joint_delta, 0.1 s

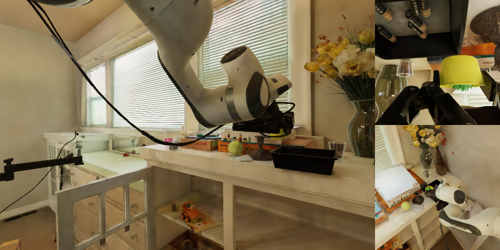R joints -51 45 44 -94 -47 179 13, 837 -150 116, 81 7 -58, -7 100 3, 56. Camera 197 -453 164, 62 78 -3, 78 -62 -2

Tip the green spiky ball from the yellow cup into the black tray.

R548601482646509463448460
